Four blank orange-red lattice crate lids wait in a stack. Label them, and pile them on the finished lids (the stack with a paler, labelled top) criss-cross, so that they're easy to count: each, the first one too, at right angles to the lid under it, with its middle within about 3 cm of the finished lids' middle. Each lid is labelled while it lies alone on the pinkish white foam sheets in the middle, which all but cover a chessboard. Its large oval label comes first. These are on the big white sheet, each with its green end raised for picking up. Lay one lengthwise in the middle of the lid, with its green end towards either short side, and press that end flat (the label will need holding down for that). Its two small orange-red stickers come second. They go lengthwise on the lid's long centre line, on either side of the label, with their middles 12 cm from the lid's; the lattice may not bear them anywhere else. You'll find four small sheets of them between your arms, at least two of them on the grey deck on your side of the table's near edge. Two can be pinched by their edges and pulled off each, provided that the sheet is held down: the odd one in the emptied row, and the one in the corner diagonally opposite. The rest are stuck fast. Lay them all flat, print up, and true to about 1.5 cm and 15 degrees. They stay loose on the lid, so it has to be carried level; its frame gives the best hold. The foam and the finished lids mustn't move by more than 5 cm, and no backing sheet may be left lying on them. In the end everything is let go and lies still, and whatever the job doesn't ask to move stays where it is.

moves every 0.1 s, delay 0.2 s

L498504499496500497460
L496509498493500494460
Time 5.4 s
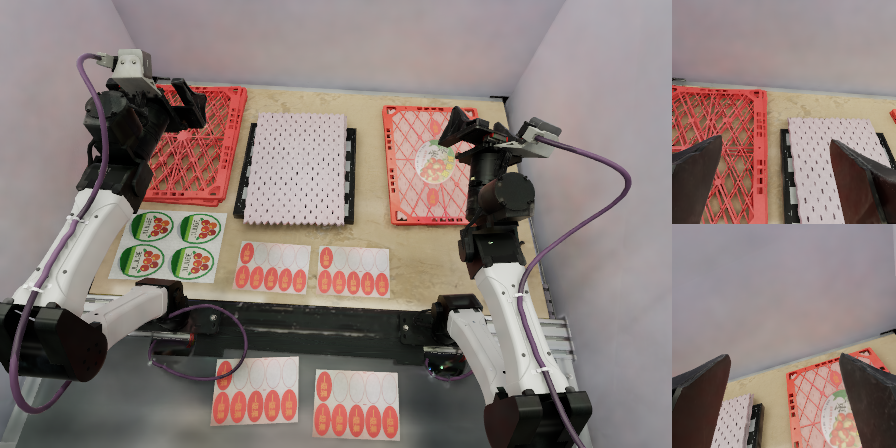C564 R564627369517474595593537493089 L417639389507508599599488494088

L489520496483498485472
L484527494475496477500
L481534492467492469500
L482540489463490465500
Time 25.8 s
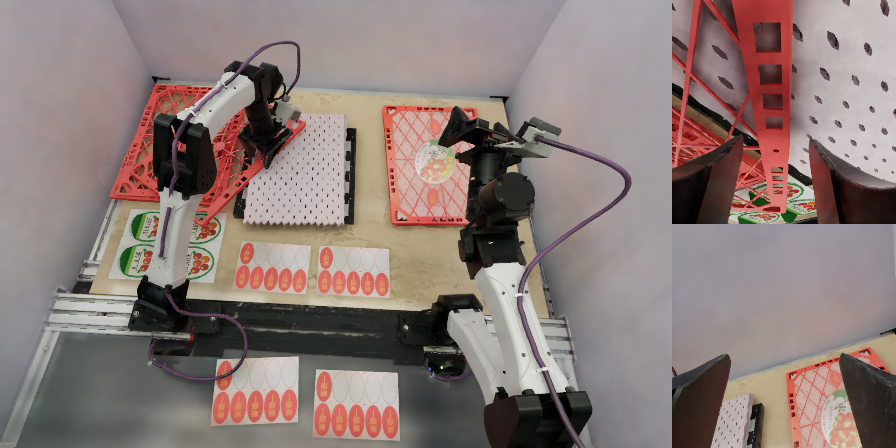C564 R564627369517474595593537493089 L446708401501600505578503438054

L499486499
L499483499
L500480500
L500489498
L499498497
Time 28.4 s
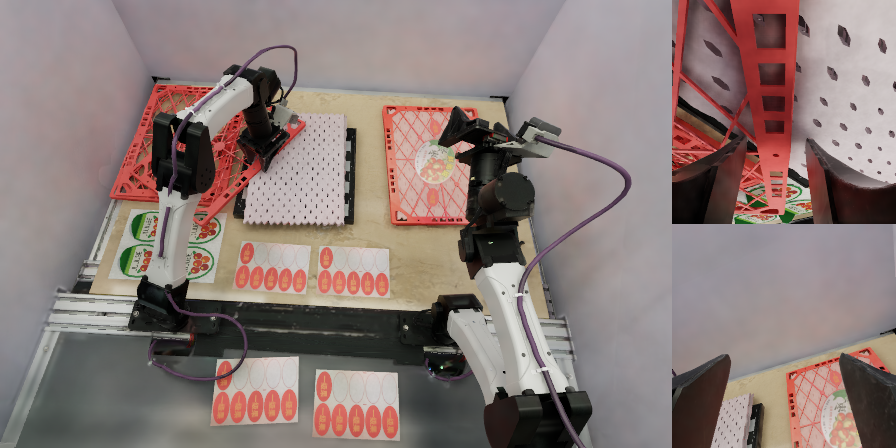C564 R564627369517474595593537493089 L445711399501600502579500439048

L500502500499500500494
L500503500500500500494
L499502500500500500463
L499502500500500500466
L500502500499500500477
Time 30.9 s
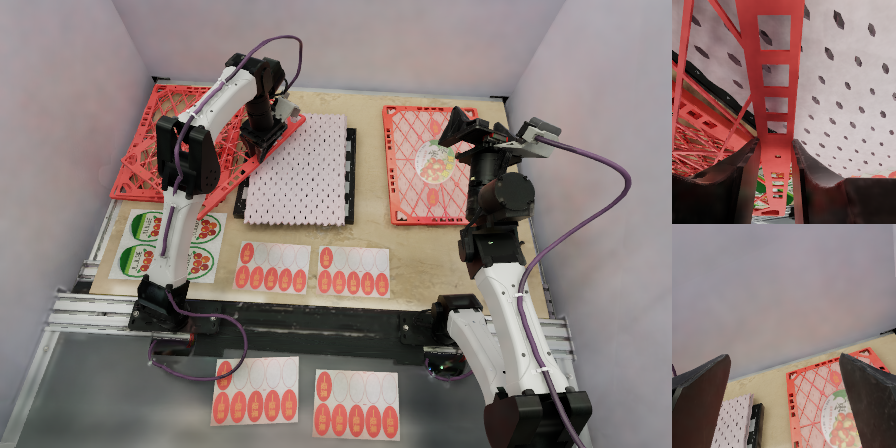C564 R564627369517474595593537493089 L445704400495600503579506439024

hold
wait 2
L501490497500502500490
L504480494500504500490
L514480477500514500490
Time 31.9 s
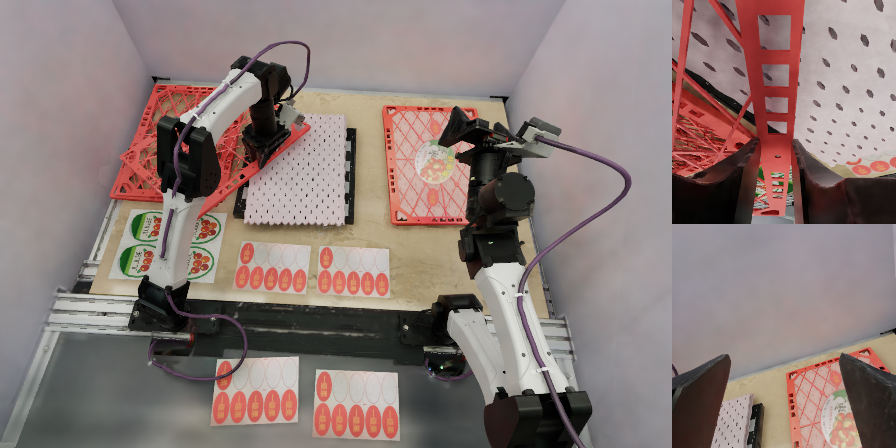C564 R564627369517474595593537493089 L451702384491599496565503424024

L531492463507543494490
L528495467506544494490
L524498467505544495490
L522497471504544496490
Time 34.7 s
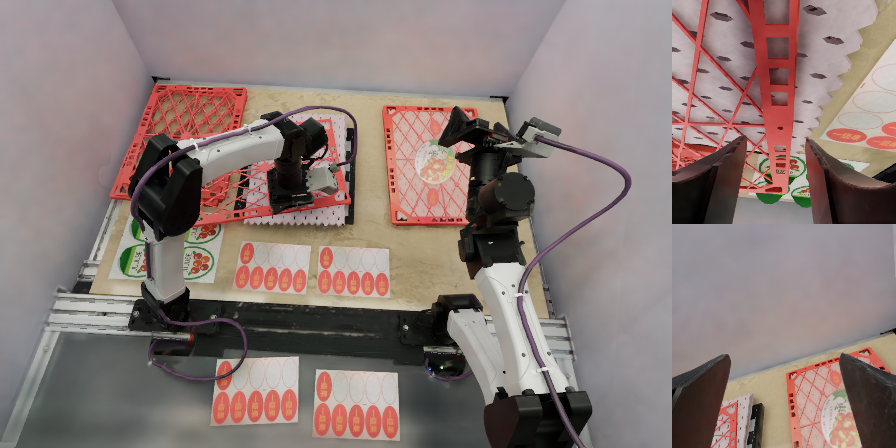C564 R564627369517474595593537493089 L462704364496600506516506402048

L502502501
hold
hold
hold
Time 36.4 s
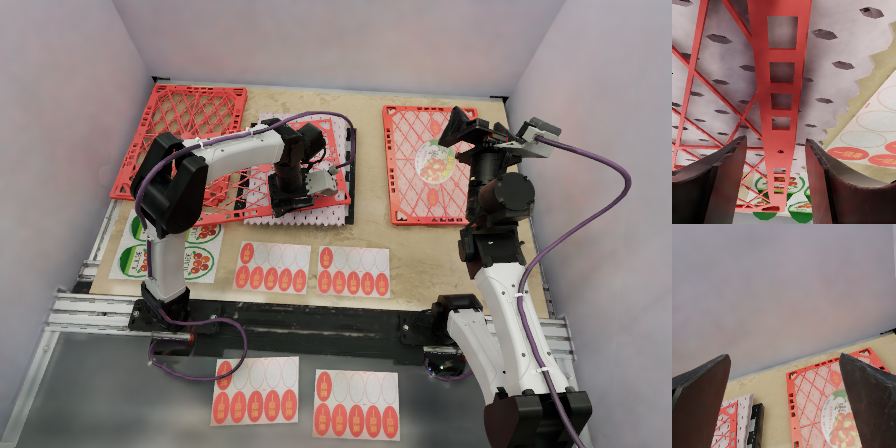C564 R564627369517474595593537493089 L462710365498600505518506402048

L499503498
hold
hold
hold
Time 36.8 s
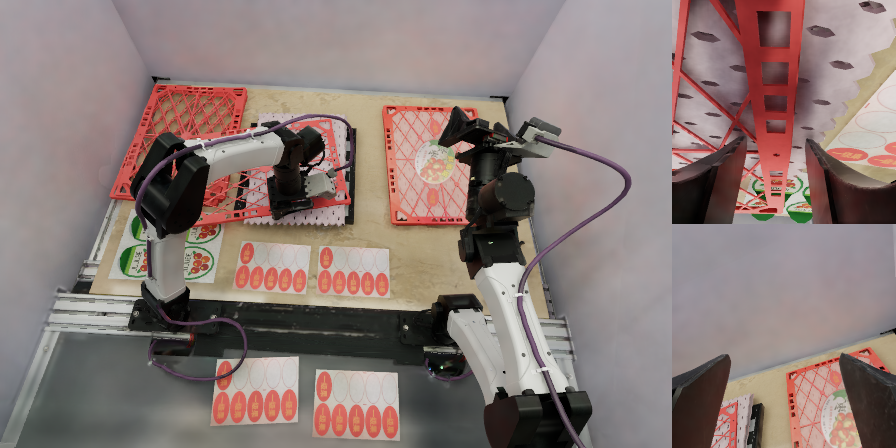C564 R564627369517474595593537493089 L461711364498600504518505402048

L500500500500500500461
L500500500500500500461
L500500500500500500474
L500500499500500501486
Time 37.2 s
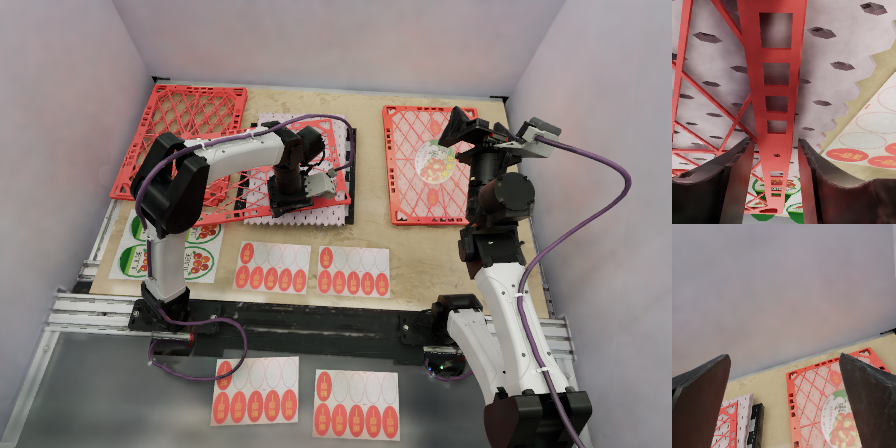C564 R564627369517474595593537493089 L461711364498600505518505402024

L500500499500500501486
L500500499500500501486
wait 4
L499493500
L499486500
L505483494500510500490
L510481487501520500490
L516483483501532499490
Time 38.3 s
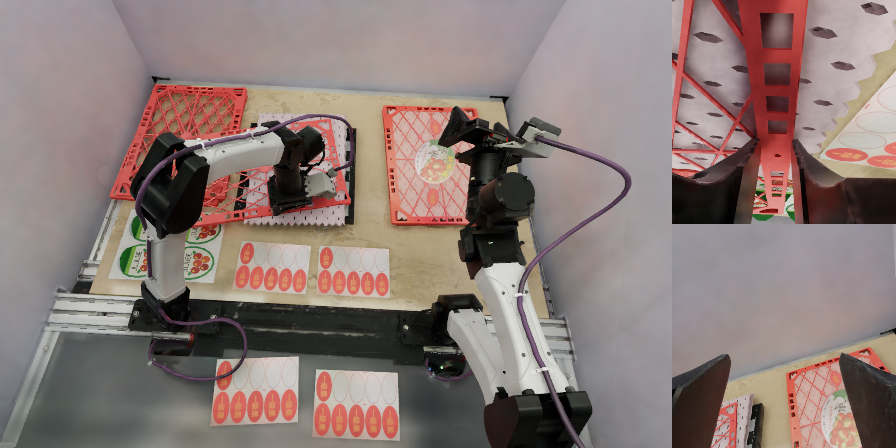C564 R564627369517474595593537493089 L461711363497600504517504402024

L519483481502542499490
L513490486502537498490
L507496492502529498490
L503496499502519497490
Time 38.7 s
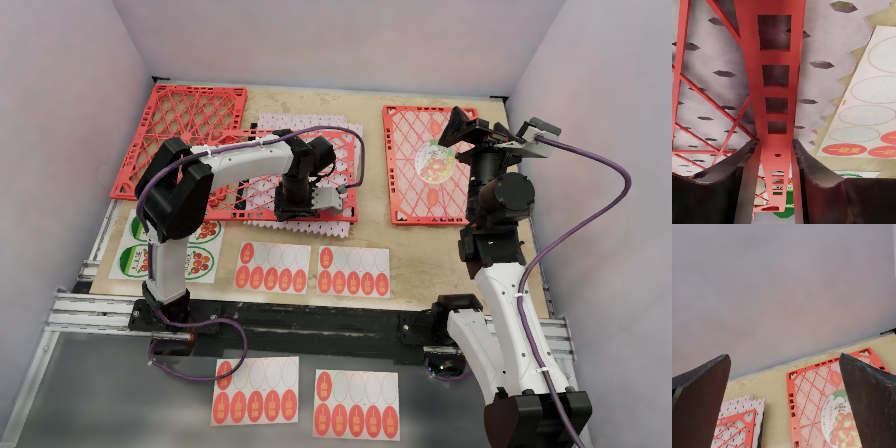C564 R564627369517474595593537493089 L466710357497600503490503401024

L503495502502513497490
L503493502501509497490
L502493501501508497490
L502493501501507497490
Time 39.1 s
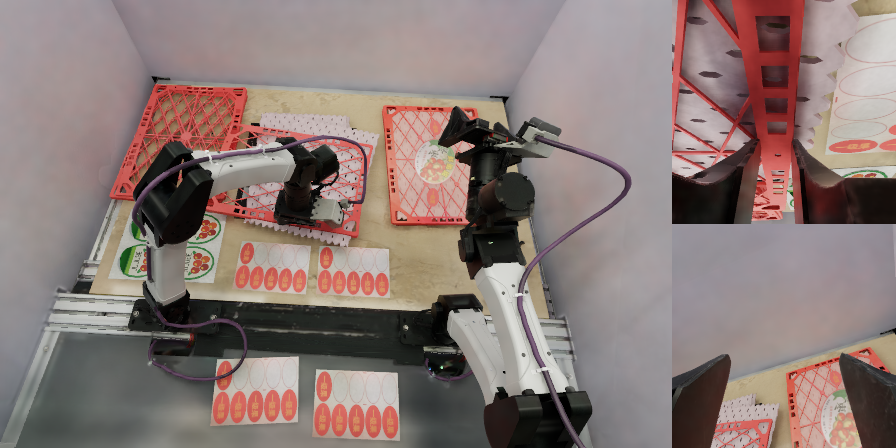C564 R564627369517474595593537493089 L466711356497600504480504402024

L503493501501507497490
L503493501501506497490
L503493501501504497490
L502494501501502497490
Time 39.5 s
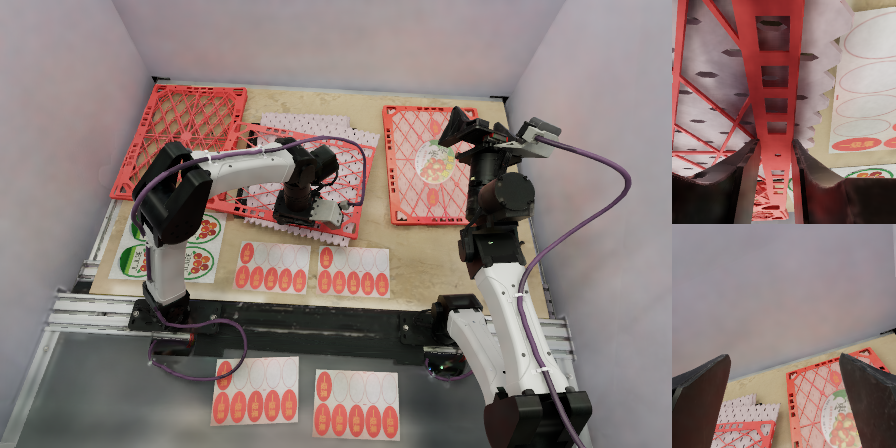C564 R564627369517474595593537493089 L466711356497600504475503403024

L502495501
L501496501
L501498502
L500499502
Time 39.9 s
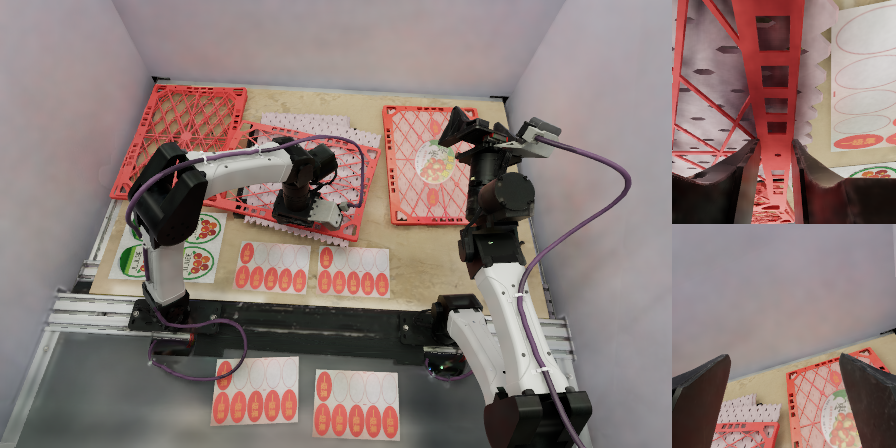C564 R564627369517474595593537493089 L467710356500600504472504404024

hold
L500503501
L500507501
L500509501500498501490
L499511501498498502490
L500509501
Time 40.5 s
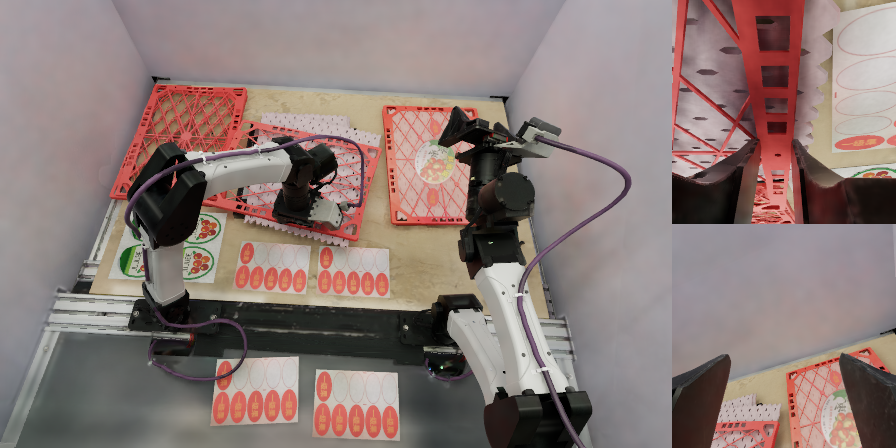C564 R564627369517474595593537493089 L467710356500600504472504404024

L500509501
L499509501498498502490
L498509502498497502490
L496509504498494502490
L494509505498491502490
L491509508498488502490
L489509510498486501490
L489509510498485501490
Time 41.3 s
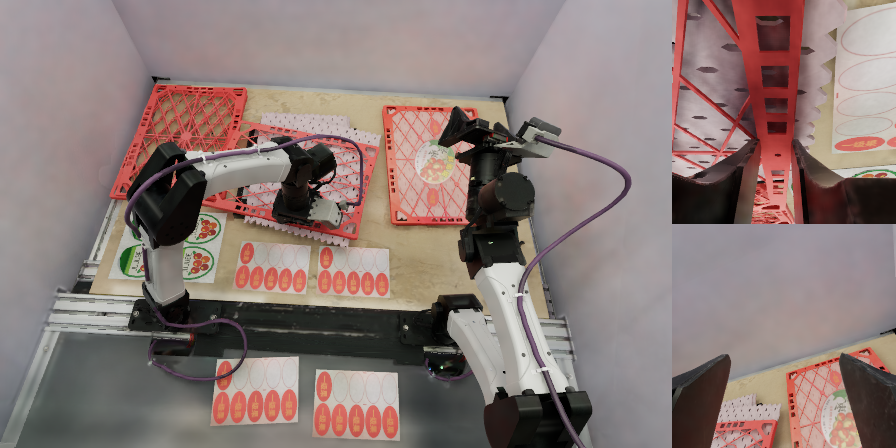C564 R564627369517474595593537493089 L466710357500600504476504403024

L489509511498484501490
L491509509498485501490
L493508509498486501490
L496508508498489501490
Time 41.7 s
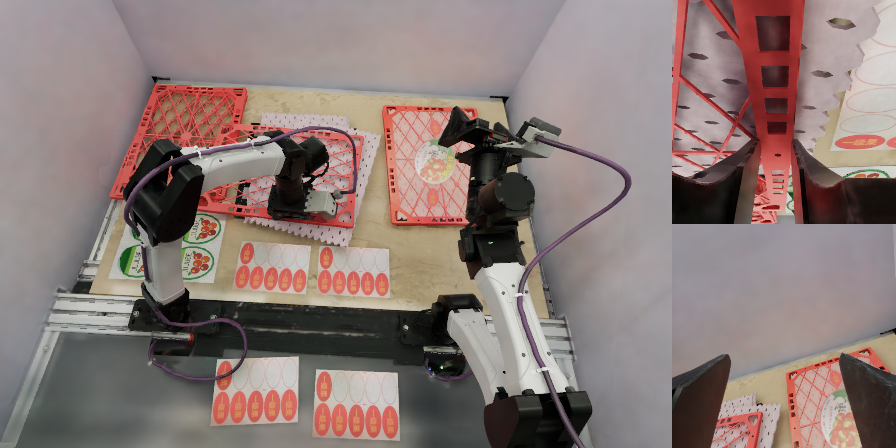C564 R564627369517474595593537493089 L462710360500600504489504401024

L498508507498491501490
L500508505498494501490
L500508504498495501490
L501507504498496501490
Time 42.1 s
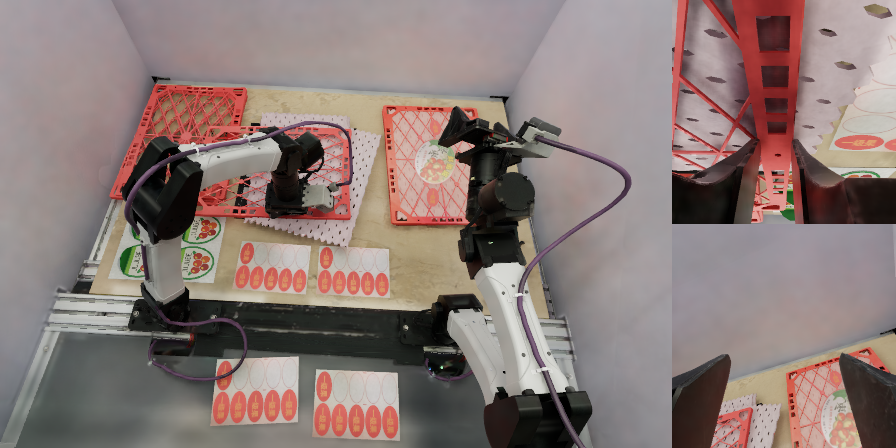C564 R564627369517474595593537493089 L460711361499600504496504400024

L501507504498497501490
L501507504498497501490
L501507504498497501490
L500507503499497501490
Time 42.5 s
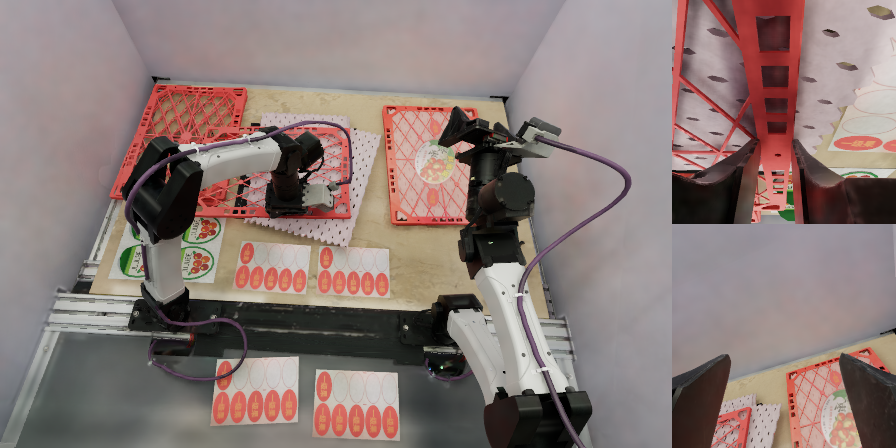C564 R564627369517474595593537493089 L461711361499600504498503400024

L500506502
L500506501
L500506501
L500505501
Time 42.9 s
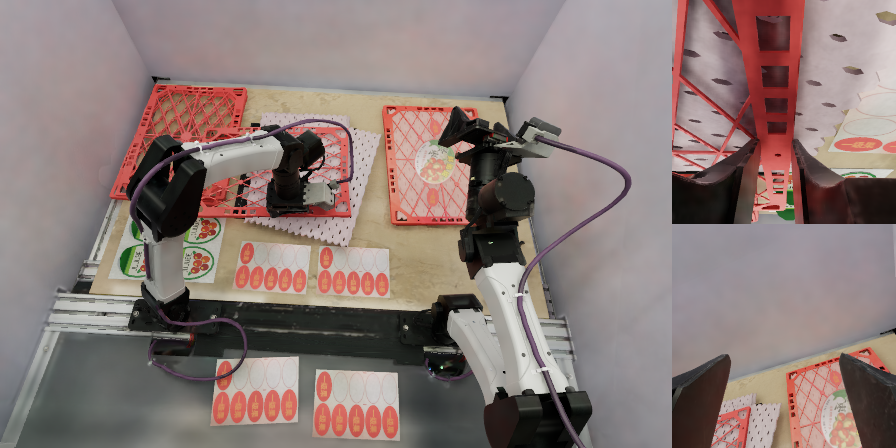C564 R564627369517474595593537493089 L461711362498600503499503400024

L500505501
L500505500
L500505500
L500505500
L500504500
L500504500
L500504500
L500504500
L500504500
L500504500
L500504500
R497504501496500498500 L500501500
R494509501493500495500 L500498500500501500490
R486521504482499488500 L500494500501501500490
R479529505474498482500 L500490500502501500490
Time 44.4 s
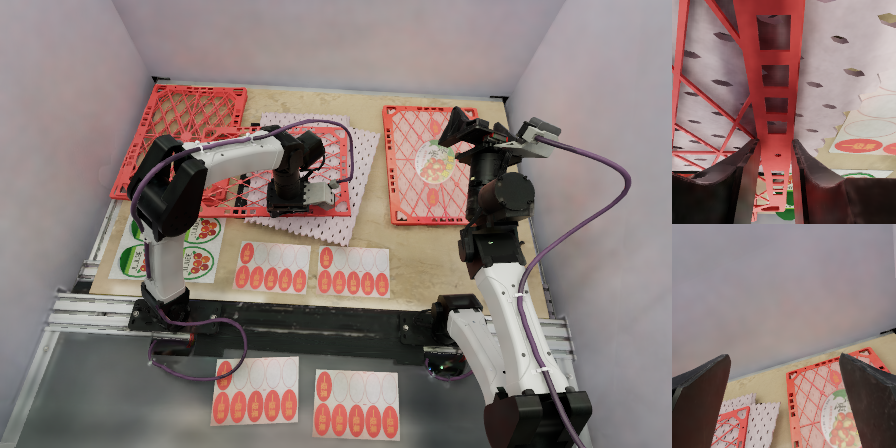C564 R563628369517476596593536493089 L461711362498600503500503400024

R475539507466495475500 L500485500
R475551508461493470500 L500480500
R476561507459490467500 L498474500
R475564505459485467500 L495469500
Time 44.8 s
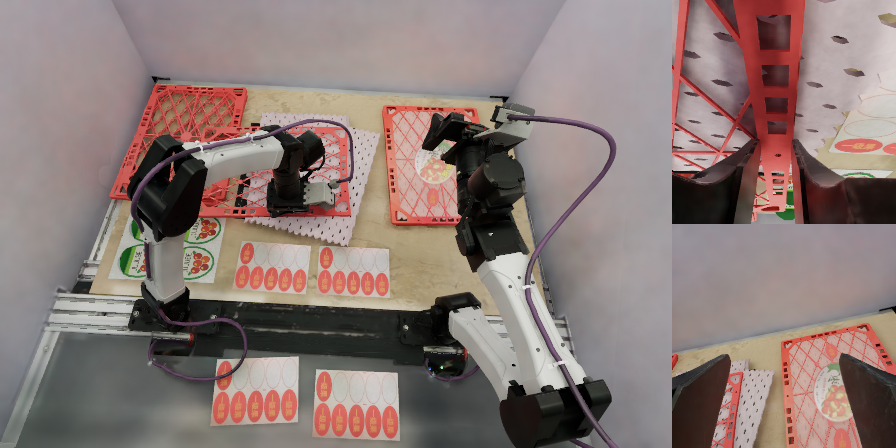C564 R552637374506504600599515493089 L461711362499600504500504400024

R474563501461480468500 L485471498
R473560499463475470500 L475475496
R469554497467468474500 L471477494
R466552497469463477500 L471477492502503501490
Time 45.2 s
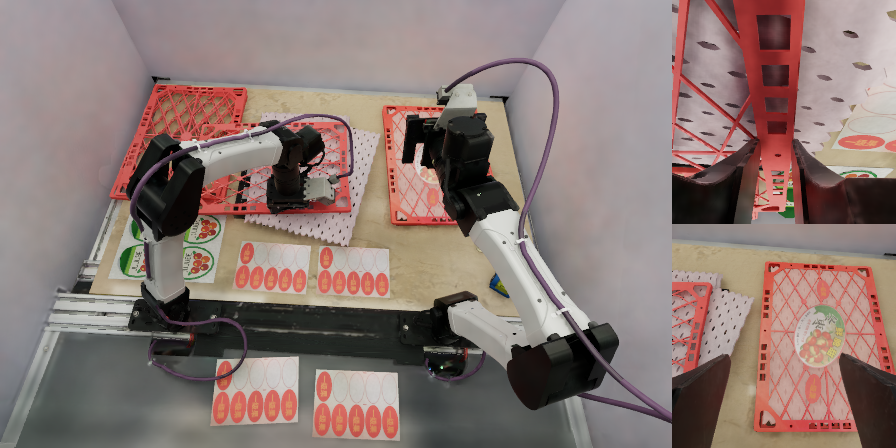C564 R545656378499540592599490505089 L459709364499600504503504400024

R464552497471459481500 L480478492502505500490
R463550496473456484500 L489480493502506500490
R463548496477453489500 L493482493502506501490
R463546496479451493500 L494483493502505501490
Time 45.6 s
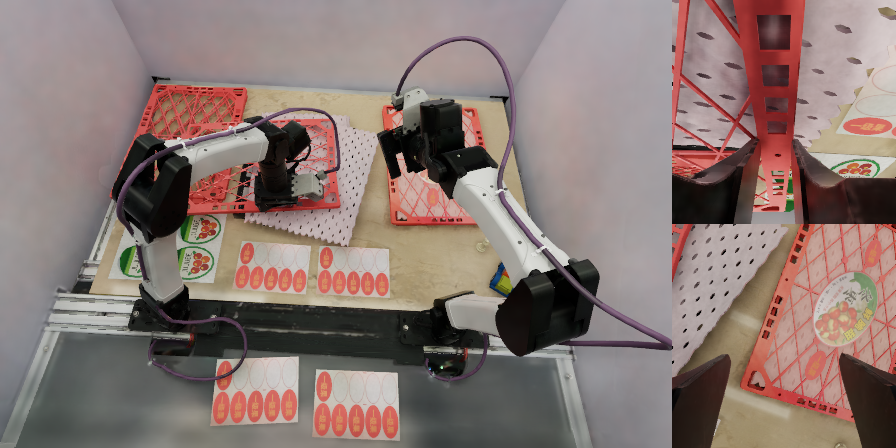C564 R535673381482569570588480543089 L453707365499600504504504400024

R463545496482449498500 L494483493502505501490
R464543497483448502500 L494483492502505501490
R469539496487454506500 L495484493501504501490
R473535494490461508500 L496487495501503501490
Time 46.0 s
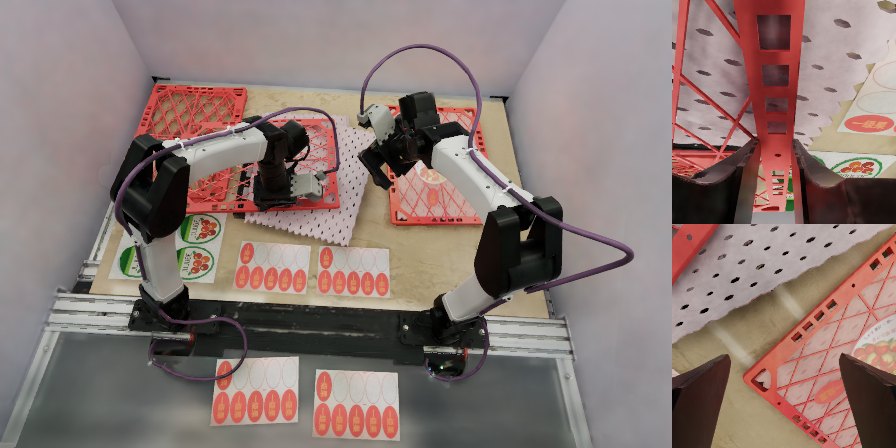C564 R524691383462584540559489580089 L453706364499600504502504400024

R481524491495473508500 L497494497
R486513492498483507500
R490502494500490506500
R493500495499494505500
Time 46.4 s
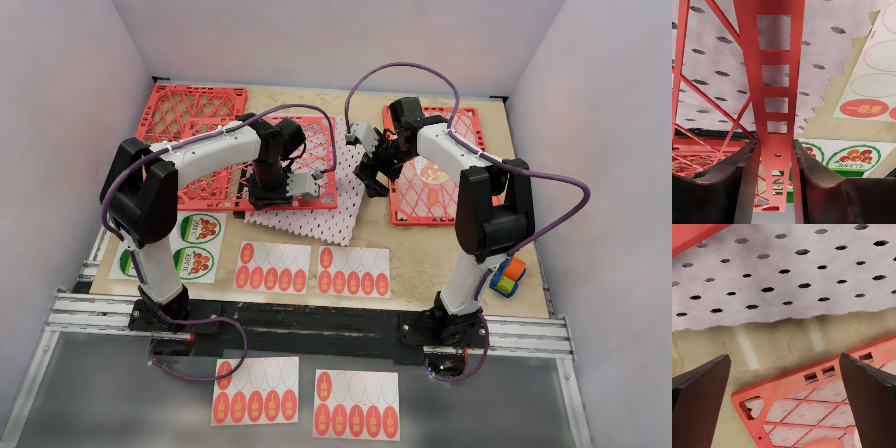C564 R518702382450584520534498594089 L452703363499600505500505400024

R495501495499495504500 L501501501
R496501494498496503500
R496501494498497503500
R496501494498497503500
